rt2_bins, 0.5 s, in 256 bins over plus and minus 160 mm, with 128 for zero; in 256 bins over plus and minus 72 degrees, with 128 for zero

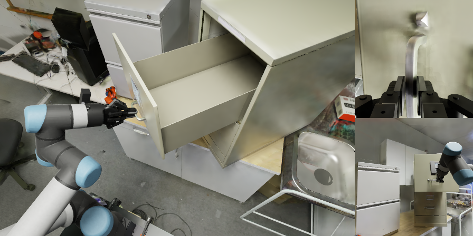R 345 -21 542, 71 -54 -46, 36 -28 89, 12. Camera 24 -355 1105, 53 25 -81, 42 -91 -1

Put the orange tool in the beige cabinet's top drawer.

0 128 128 128 128 127 128 159
